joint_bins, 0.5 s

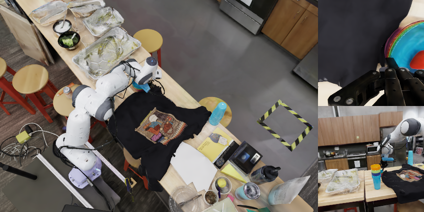R joints 2 25 2 -103 11 129 -2, 651 75 78, 0 18 -98, 3 98 18, 1. Camera 19 -553 1449, 36 29 -89, 64 -77 1

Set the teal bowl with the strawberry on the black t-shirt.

128 112 126 133 126 107 131 1
